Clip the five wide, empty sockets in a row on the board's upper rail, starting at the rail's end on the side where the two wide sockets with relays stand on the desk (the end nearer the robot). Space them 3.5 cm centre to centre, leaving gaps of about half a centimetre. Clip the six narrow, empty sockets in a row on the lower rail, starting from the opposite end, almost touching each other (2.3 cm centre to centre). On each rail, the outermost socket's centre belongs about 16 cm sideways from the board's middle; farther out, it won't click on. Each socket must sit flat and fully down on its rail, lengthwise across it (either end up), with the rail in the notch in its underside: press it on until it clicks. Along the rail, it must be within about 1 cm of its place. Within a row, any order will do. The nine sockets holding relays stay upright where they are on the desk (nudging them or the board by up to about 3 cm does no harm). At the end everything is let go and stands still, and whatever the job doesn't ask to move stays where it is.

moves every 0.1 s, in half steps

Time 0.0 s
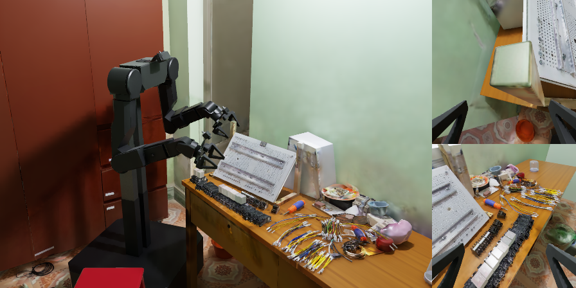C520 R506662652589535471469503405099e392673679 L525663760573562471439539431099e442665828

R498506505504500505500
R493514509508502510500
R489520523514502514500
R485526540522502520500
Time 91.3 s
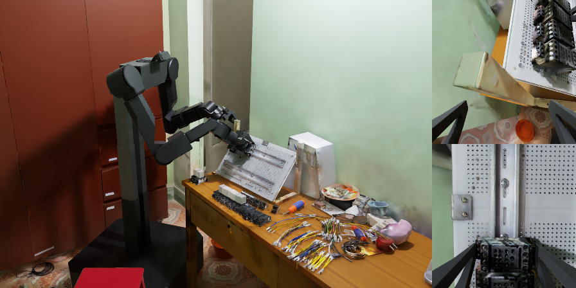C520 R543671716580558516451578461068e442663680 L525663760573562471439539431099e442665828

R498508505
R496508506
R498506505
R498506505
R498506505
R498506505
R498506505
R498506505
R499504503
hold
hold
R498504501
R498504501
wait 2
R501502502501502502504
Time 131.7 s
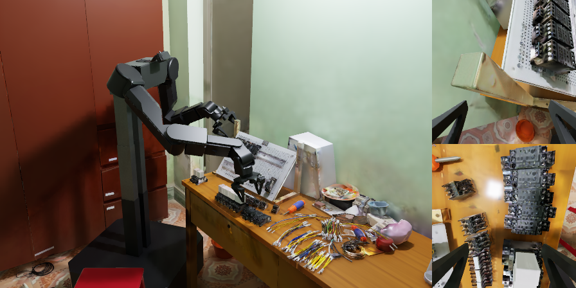C520 R538698638520597489420510441088e460626640 L525663760573562471439539431099e442665828

R485508465486502509500
R487508471489502510500
R489506476492502507500
R498498484494502502500
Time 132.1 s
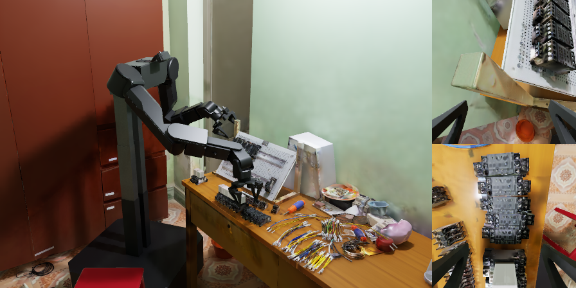C520 R534701632513597482418501442088e461625640 L525663760573562471439539431099e442665828

R505500496
R506504498
R504510501
R503512503498500501500
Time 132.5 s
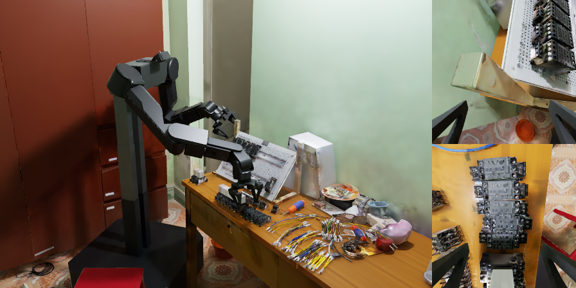C520 R534701631514597481418500443088e461625641 L525663760573562471439539431099e442665828

R500516506
R501510504
R501504504
hold
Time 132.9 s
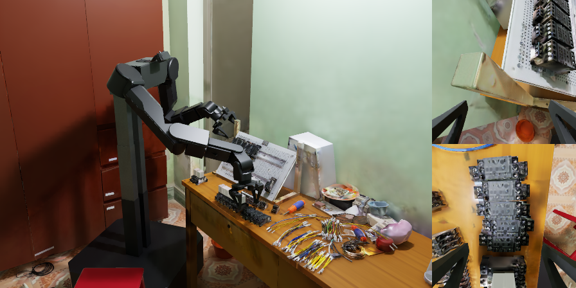C520 R535703631513597480418499443088e462625642 L525663760573562471439539431099e442665828

R501502504
R501502504
R501502504
R501502504
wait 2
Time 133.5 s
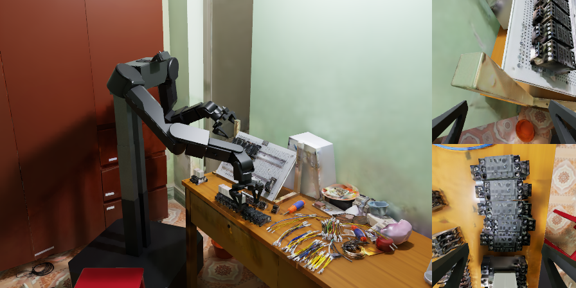C520 R535703631513597480418499443088e462625643 L525663760573562471439539431099e442665828

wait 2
R500506500506500504500
R498514501509500507500
R499518496506504506500
R502518495506504504500
